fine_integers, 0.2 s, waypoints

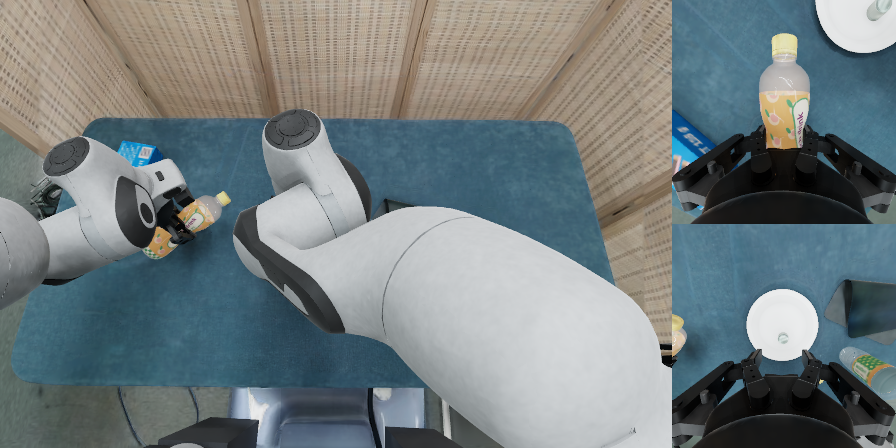R 490 36 146, 0 0 -100, -14 -99 0, 64. L 503 319 80, 6 -11 -99, -81 -58 1, 48. Camera 228 -27 844, 36 1 -93, 4 -100 1
49035,3559,14579,-31319,2179,76,6383,50251,31913,8024,27345,-13989,1635,4801

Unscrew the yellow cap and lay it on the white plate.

49038,3562,14575,-31318,2179,75,6392,49050,30663,11148,25706,-13912,4889,793
